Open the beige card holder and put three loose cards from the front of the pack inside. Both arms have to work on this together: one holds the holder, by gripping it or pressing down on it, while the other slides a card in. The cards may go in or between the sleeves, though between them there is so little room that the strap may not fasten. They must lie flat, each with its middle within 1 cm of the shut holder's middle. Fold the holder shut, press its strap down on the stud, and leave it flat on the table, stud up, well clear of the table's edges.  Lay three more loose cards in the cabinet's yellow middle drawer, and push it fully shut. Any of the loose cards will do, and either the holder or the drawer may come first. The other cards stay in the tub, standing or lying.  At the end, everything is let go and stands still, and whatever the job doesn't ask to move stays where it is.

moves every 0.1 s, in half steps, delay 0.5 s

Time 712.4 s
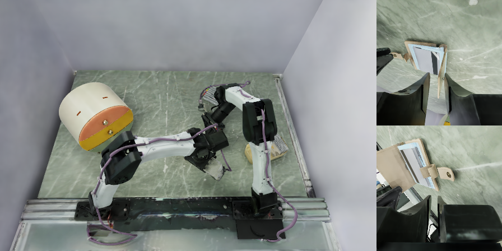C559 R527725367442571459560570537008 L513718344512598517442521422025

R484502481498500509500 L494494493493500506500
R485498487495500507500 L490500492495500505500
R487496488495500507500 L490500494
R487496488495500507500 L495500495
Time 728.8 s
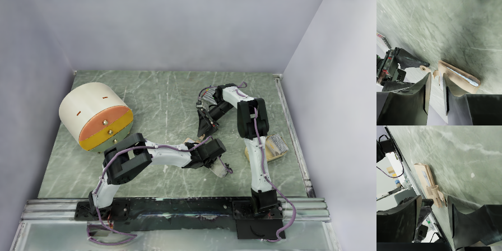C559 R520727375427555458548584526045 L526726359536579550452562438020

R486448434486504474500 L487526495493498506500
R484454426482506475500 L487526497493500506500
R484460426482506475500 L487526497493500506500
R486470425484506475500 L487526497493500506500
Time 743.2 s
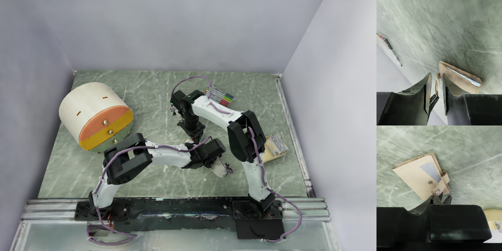C559 R514722364500600499578501563000 L527727359538578550453563438019

R522478487494472491500 L483524496493498508500
R525478491494460491500 L483524496493498508500
R529480494494452491500 L483524496493498508500
R531486491492448490500 L483524496493498508500
R535490490492444490500 L482524494493498508500
R532490487492458490500 L483524496493498508500
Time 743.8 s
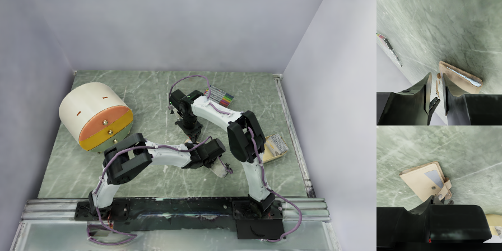C559 R512722365497600501576501565000 L527727359538578550453563438019

R529490483492472490500 L483524496493498508500
R527490482492484490500 L483524496493498508500
R526488480492490490500 L482524494493498508500
R526490478492492490500 L483524496493498508500
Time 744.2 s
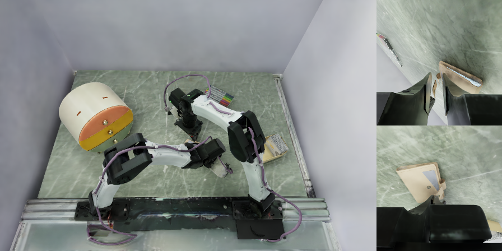C559 R513720367497600502565500576000 L527727359538578550453563438019

R526490478492494490500 L483524496493498508500
R522490481492496491500 L483524496493498508500
R519490484494498491500 L483524496493498508500
R514492487495498495500 L482524494493498508500
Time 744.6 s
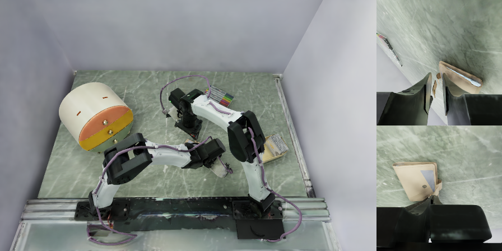C559 R513720368497600502553500585000 L527727359538578550453563438019

R507492494 L482524494493498508500
R502494498 L483524496493498508500
R498494502 L483524496493498508500
R497494503 L483524496493498508500
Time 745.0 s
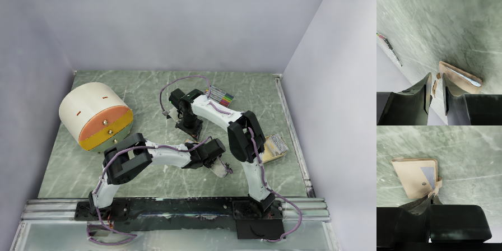C559 R515720367499600500550500586000 L527727359538578550453563438019

R497494503 L483524496493498508500
R497494503 L483524496493498508500
R497494503 L483524496493498508500
R497494503 L482524494493498508500
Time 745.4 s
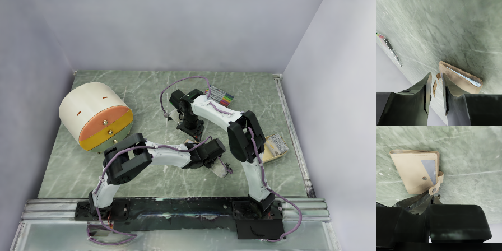C559 R517720365502600498550501587000 L527727359538578550453563438019

R495496503 L483524496493498508500
R497496503 L483524496493498508500
R497496503 L482524494493498508500
R497496503 L483524496493498508500
R496496501 L483524496493498508500
L482524494493498508500
L483524496493498508500
L483524496493498508500
L482524494493498508500
L483524496493498508500
R500510500 L483524496493498508500
R500518500 L482524494493498508500
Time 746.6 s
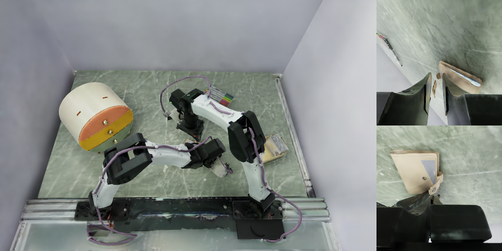C559 R516719365501600498550501587000 L527727359538578550453563438019

R496522493 L482524494493498508500
R495528487 L482524494493498508500
R496532480 L482524494493498508500
R495534475 L483524496493498508500
R495534475 L483524496493498508500
R495532477 L483524496493498508500
R497534478 L482524494493498508500
R497538478 L482524494493498508500
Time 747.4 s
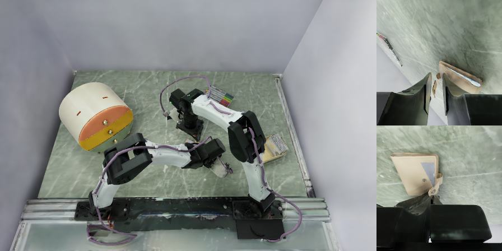C559 R516720366500600499549500587000 L527727359538578550453563438019

R497542478 L482524494493498508500
R499546478 L483524496493498508500
R500542480 L483524496493498508500
R500544482 L482524494493498508500
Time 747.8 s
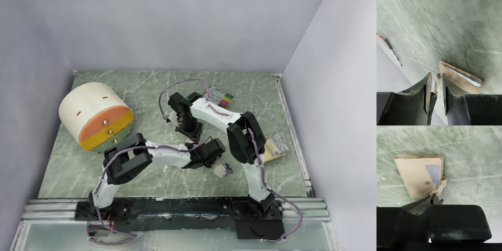C559 R515722364501600500549500587000 L527727359538578550453563438019

R502544481 L482524494493498508500
R502542483495502497500 L483524496493498508500
R502538483495502495500 L483524496493498508500
R503532485495502495500 L482524494493498508500
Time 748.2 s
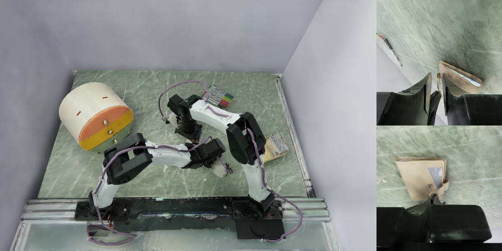C559 R514724363500600500549500587000 L527727359538578550453563438019

R503530485495500495500 L483524496493498508500
R505530485495500495500 L483524496493498508500
R505530485495500495500 L482524494493498508500
R507526486495500495500 L482524494493498508500
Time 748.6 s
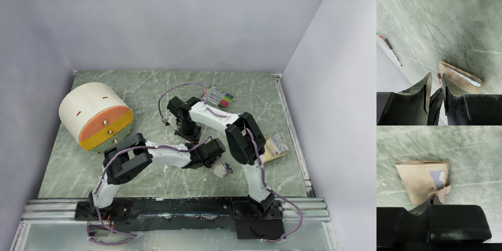C559 R514726362500600501549499587000 L527727359538578550453563438019

R504520491 L482524494493498508500
R503516495 L482524494493498508500
R503512497 L483524496493498508500
R503510497 L483524496493498508500
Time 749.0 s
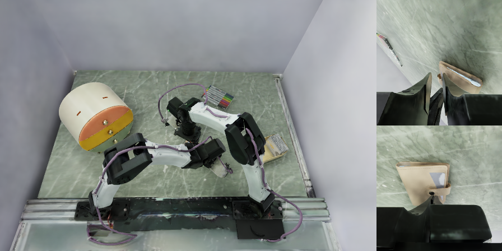C559 R514727362500600501549499587000 L527727359538578550453563438019

R503508497 L483524496493498508500
R503508497 L482524494493498508500
R503508497 L482524494493498508500
R503506497 L482524494493498508500
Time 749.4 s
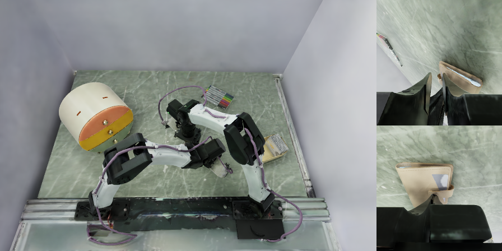C559 R514728361501600500549500587000 L527727359538578550453563438019

R503506497 L483524496493498508500
R503506497 L483524496493498508500
R503506497 L482524494493498508500
R503506497 L482524494493498508500
R503506497 L482524494493498508500
R503506497 L483524496493498508500
R503510497 L482524494493498508500
R505514497 L482524494493498508500
R505518495 L482524494493498508500
R507522494 L482524494493498508500
R507522494 L483524496493498508500
R505522495 L482524494493498508500
R505510495 L483524496493498508500
R503498497 L482524494493498508500
R506482501 L482524494493498508500
R507468505 L482524494493498508500
R509450514 L483524496493498508500
R513432524 L482524494493498508500
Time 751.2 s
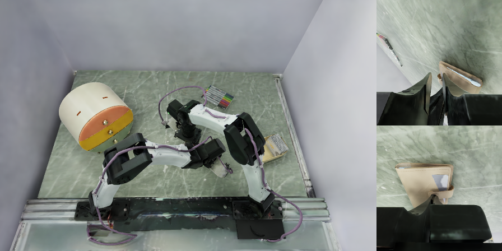C559 R514729361500600500549500587000 L527727359538578550453563438019

R511434522 L482524494493498508500
R509440521 L483524496493498508500
R507454515 L482524494493498508500
R503458512505498503500 L482524494493498508500
R499458515505498505500 L483524496493498508500
R497460515508498507500 L483524496493498508500
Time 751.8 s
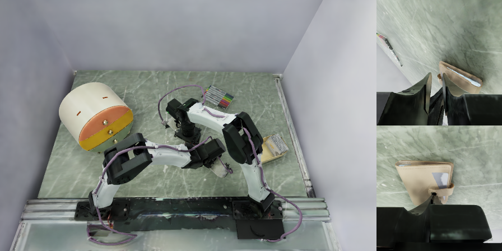C559 R515727361503600498549501587000 L527727359538578550453563438019

R497464515508498507500 L482524494493498508500
R500472510505500505500 L482524494493498508500
R498474509505500505500 L482524494493498508500
R495476507505500505500 L482524494493498508500
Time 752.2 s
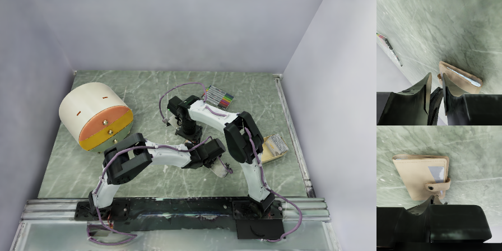C559 R516725361504600496550501587000 L527727359538578550453563438019

R497484503 L482524494493498508500
R498492500 L482524494493498508500
L482524494493498508500
R500506498 L483524496493498508500
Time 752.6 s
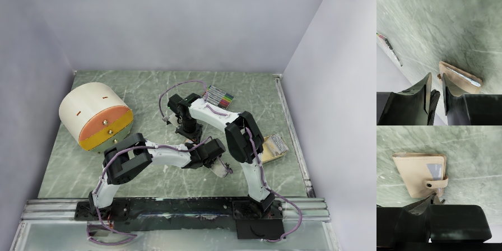C559 R516723363503600497549501587000 L527727359538578550453563438019

R500506498 L483524496493498508500
R500506498 L482524494493498508500
R500506498 L482524494493498508500
R500506498 L482524494493498508500
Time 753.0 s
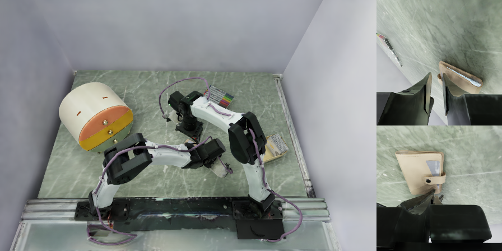C559 R515719364501600500549500587000 L527727359538578550453563438019

R500506498 L482524494493498508500
R500506498 L482524494493498508500
R500506498 L482524494493498508500
R498500502500500500534 L485502495493490508500
R500494508500500500534 L485480495491482508500
R498490511500500500527 L470466474491480508500
R495486513 L457452452495482507500
R497488513 L456448446499486504500
R500494510 L446440432501490504500
R504500509 L452432429506494499500
R506502509495500495500 L456422430509494494500
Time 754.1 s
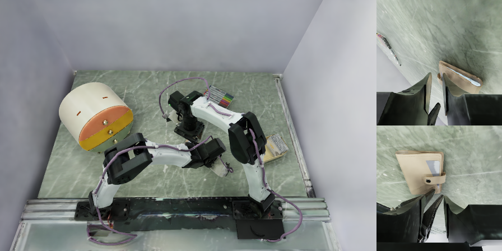C559 R515719364501600500549500587032 L526727359536579549454561435019

R504500511 L461414433512496489500
R504498511 L468406435513494485500
R504498511 L467410440515494484500
R504498511 L477394468515490476500
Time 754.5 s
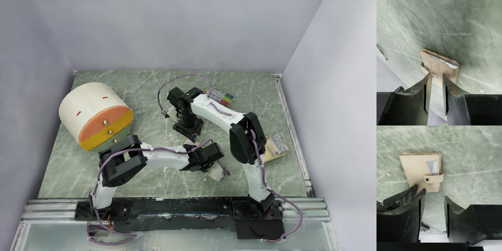C559 R514716365499600502549499587033 L519727352529584547454555430019

R504498511 L485378499514488468500
R503498512498500498500 L495364524514484460500
R502498508 L488360541515480458500
R499500504498502500500 L480366547513478458500
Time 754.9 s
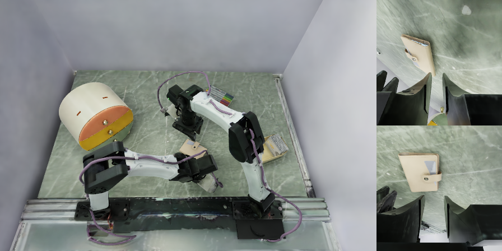C559 R513714367499600501549499587033 L509722338526585545452552429019

R495498505 L474370551514478460500
R495502505 L482392539513484466500
R491500504500502502500 L479394533513486466500
R488502501501502504500 L474392532513486465500
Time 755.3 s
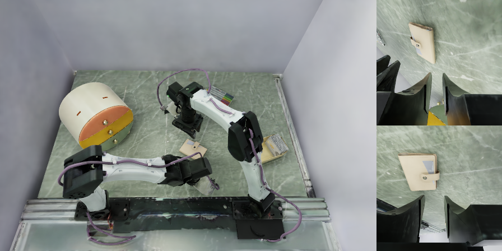C559 R513712368499600501549499587033 L506712335532582547460557428019

R483502498503502505500 L465384538514482462500
R487502495 L472398531513484466500
R483498496504504507500 L469400525513486466500
R476496493504504509500 L464400524513486466500
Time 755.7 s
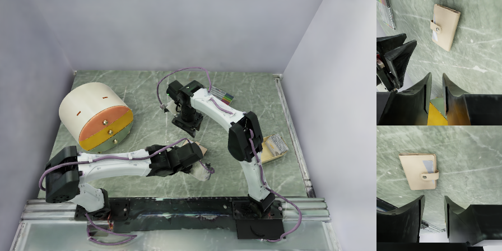C559 R513710369498600502549499587033 L501700342538576553474563427019

R471492490507504513500 L451390529515482464500
R473490489506504511500 L462400523516484468500
R471486488509504514500 L459400519518484468500
R465482489512504516500 L454402516518484468500
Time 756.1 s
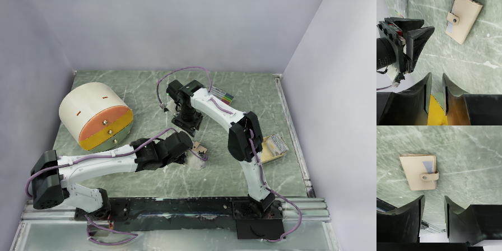C559 R512710369498600503550498587033 L496691347542570558487567427019

R463482488512504518500 L441394521519482465500
R465484491510504516500 L448400517518484468500
R459486488512506520500 L447402511520484467500
R454486485515508521500 L444406508518484470500
